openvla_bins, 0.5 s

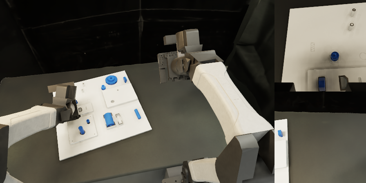R 133 -49 705, -13 -9 99, 98 -14 12, 74. L -287 107 800, -26 -3 97, 95 -19 25, 20. Camera 716, 0 -64 -77

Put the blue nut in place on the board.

128 128 128 128 128 128 255 192 49 166 85 182 187 110
